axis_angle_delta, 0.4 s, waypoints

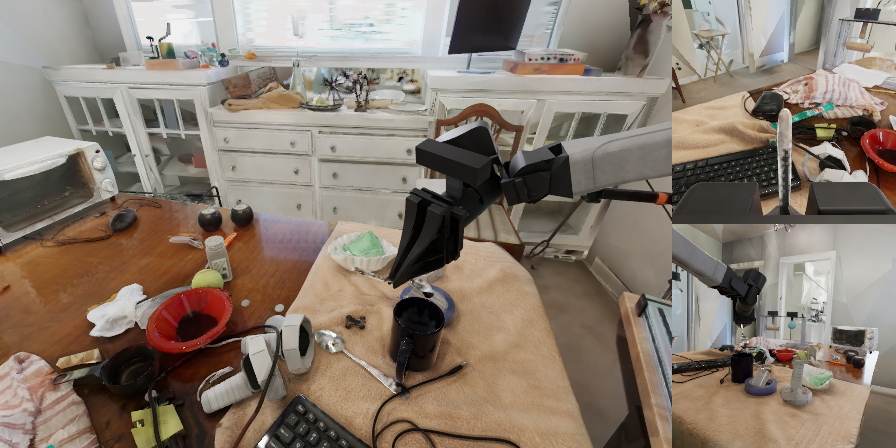R 488 206 199, 36 89 -27, 93 -37 3, 6. Camera 380 542 489, 45 -73 -51, -85 -52 0

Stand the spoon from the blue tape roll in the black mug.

position: -2.1 0.3 1.4; rotation: 0.25 -0.68 0.69 13.9; gripper: 0.0
